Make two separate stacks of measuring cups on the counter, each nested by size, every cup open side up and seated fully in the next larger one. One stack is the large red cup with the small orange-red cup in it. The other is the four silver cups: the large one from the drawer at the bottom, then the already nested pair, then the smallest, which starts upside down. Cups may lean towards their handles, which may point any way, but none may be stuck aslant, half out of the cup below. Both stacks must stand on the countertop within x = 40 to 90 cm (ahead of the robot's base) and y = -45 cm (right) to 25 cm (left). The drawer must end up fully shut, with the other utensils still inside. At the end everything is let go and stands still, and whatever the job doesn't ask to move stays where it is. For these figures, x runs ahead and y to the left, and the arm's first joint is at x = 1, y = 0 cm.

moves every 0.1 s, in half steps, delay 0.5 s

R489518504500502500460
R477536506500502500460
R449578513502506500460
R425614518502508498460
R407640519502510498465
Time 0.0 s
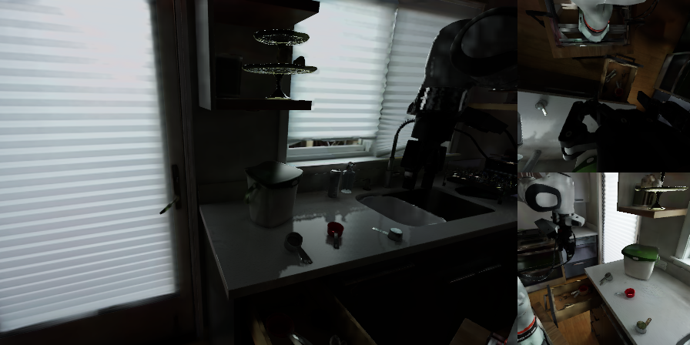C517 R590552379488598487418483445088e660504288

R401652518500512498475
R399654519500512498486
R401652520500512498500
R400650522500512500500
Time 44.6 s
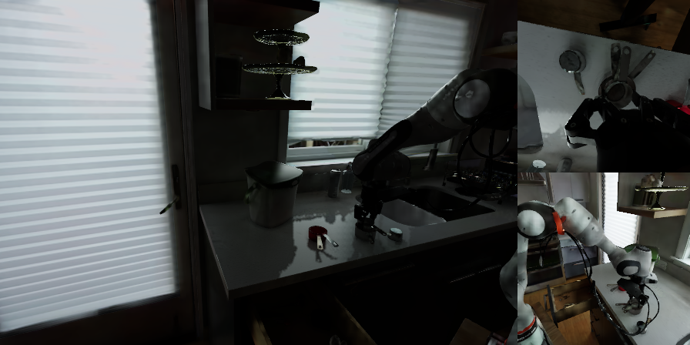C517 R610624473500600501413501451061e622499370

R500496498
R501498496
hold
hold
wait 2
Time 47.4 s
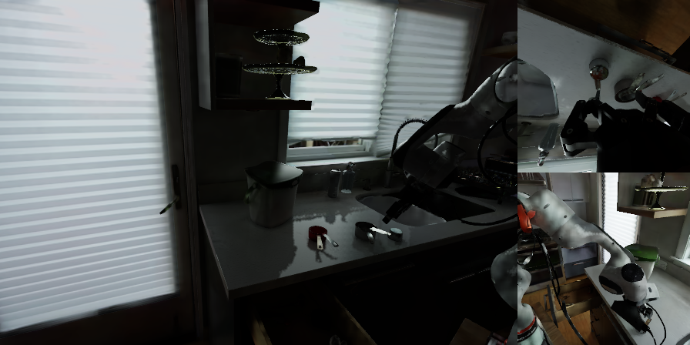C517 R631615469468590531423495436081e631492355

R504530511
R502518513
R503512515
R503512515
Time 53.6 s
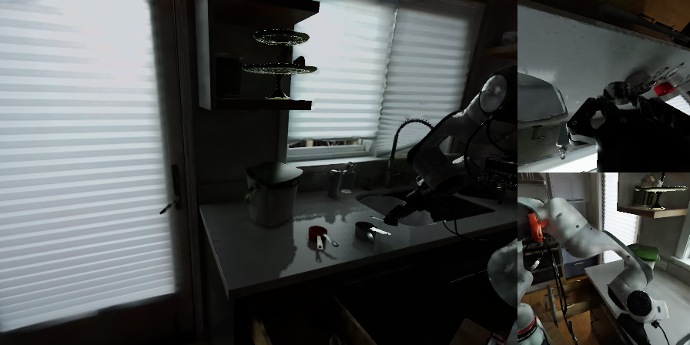C517 R633619478453581536419478446053e634496366

R470514551417556529490
R471518554417556527490
R471518554415556527490
R469518555415556527490
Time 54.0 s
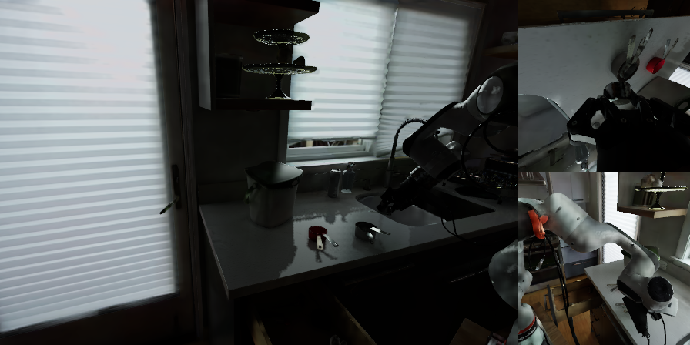C517 R627610482447581523416451477053e634497367

R467516555417556529490
R467514557419556531490
R469514555419556531490
R469514555416556533490
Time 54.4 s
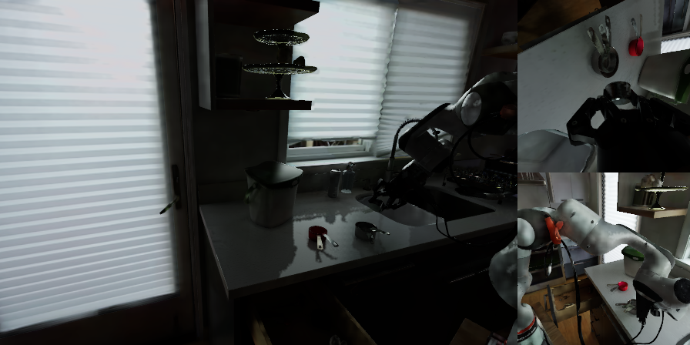C517 R621608487437577509426436522053e635504377

R467514555416556533490
R463514554416556533490
R462514552416556533490
R463522546423550530490
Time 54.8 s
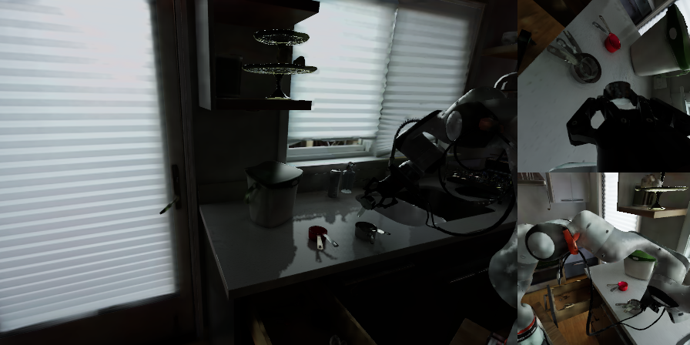C517 R615608494426568500448443564053e636513387

R466528538429544529490
R483540525449528521490
R497548514467516512490
R517544505480506506490
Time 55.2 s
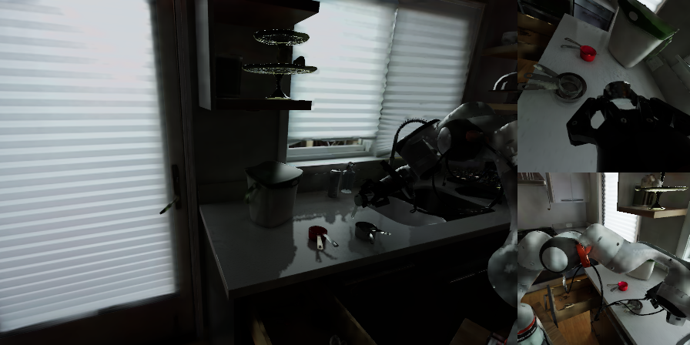C517 R610609501416554501480467592053e638522394

R530538502485504505490
R536532501487502504490
R541540500489500502490
R541550498489500502490
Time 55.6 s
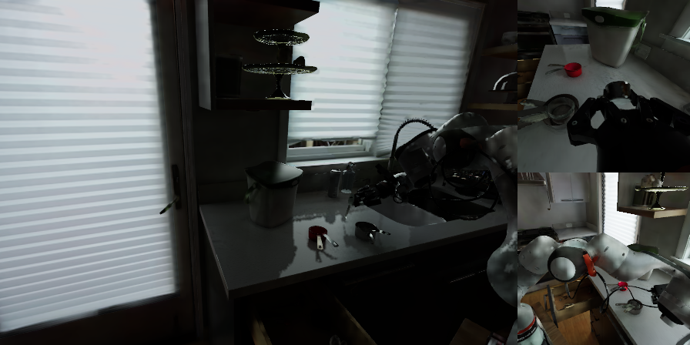C517 R606612506410544506503492600053e640528398

R540558495490498500490
R536568495490498498490
R534576494490498498490
R530582492491498496490
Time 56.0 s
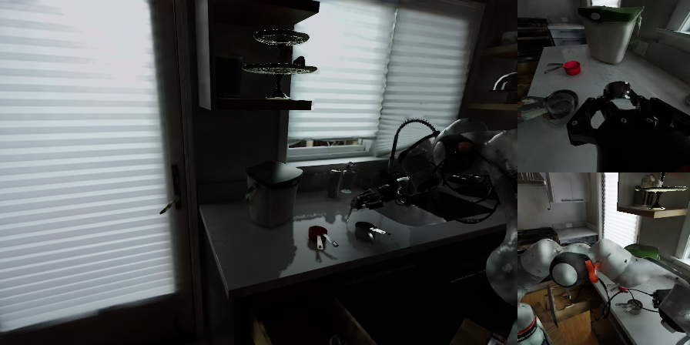C517 R610616507410542507505495600053e642531400

R524586490491496496490
R516580491493494497490
R508572489493494497490
R502558490493494497490
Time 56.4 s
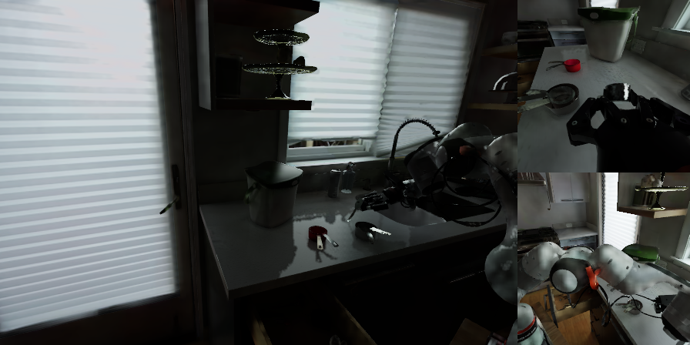C517 R615618507409540507506496600053e645535400

R500544490493494497490
R498536489493494497490
R498532489493494497490
R498530489493494497490
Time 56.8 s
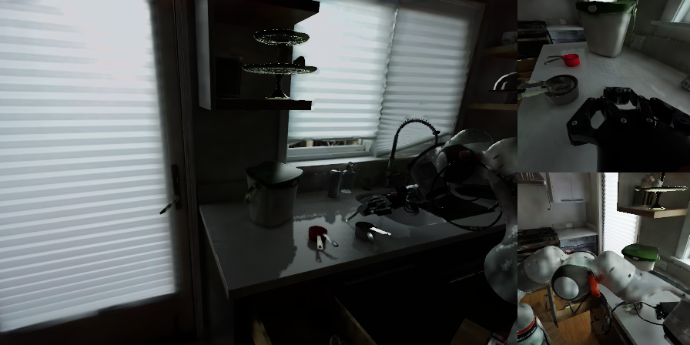C517 R620624507409540508507497600053e647539402

R498530487493494497490
R500528488493496495490
R500522490495496495490
R499514494494498497490
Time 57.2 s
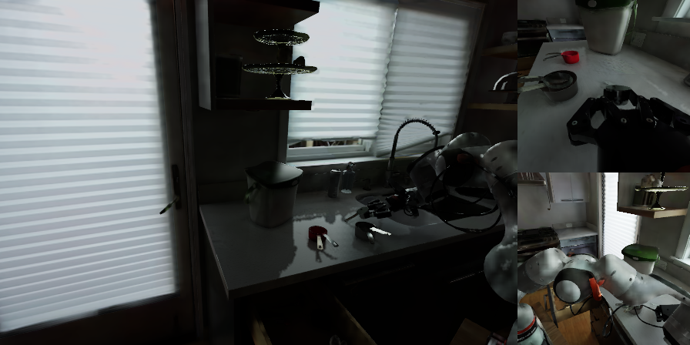C517 R620626508409540508507497600052e647541403

R501506496
R501506496
R501506496
R501506496
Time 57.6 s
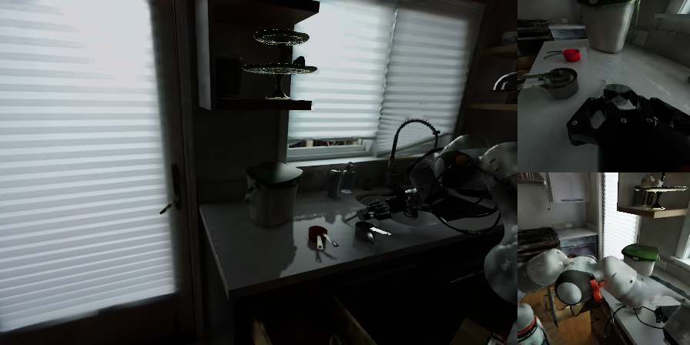C517 R620629507409541506505498600053e648543403

R501506496
R501506496
R500506498
R500506498
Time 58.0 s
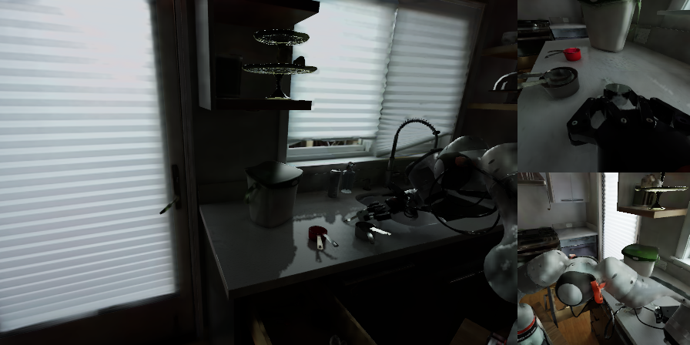C517 R620629507409541504505500600052e648543403

R500506498
R500504498
R500506498500500498533
R500506498500500498533
R500506498500500498533
R497494504502502502525
R498482508504502503516
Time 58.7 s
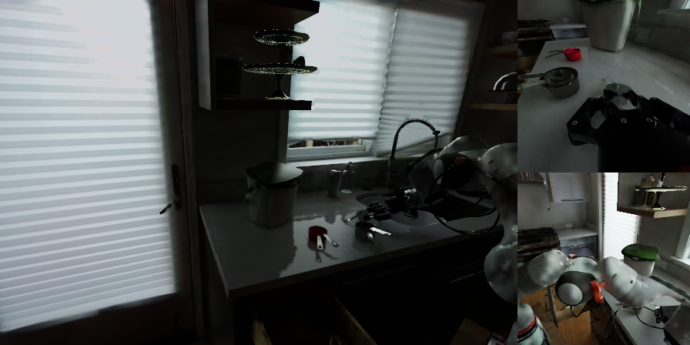C517 R620629507409542504505500600052e647544403

R500478510506502503506
R498472510504504489500
R497468507505504476500
R489462502502504445500
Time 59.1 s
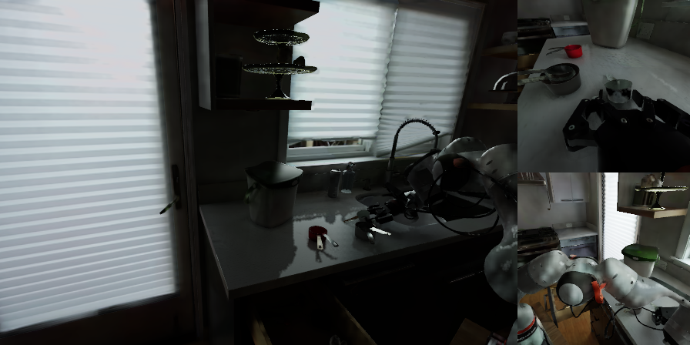C517 R620632505410543502503502600074e647544404

R481458490499504420500
R475452481498504402500
R472448474500506396500
R478452467500506394500
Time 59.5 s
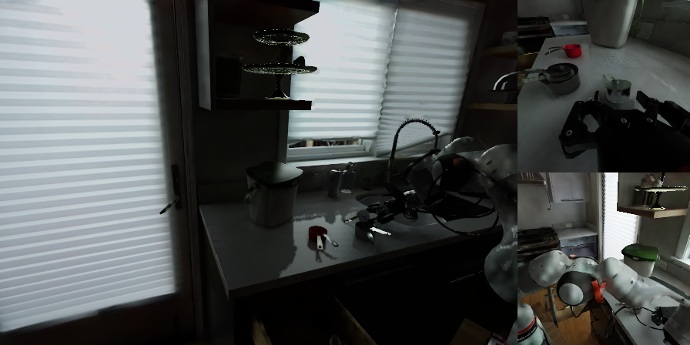C517 R620632506411545504504500600086e645543403

R487462463500508396500
R497474463500508396500
R502480468500508396500
R505484474500506402500
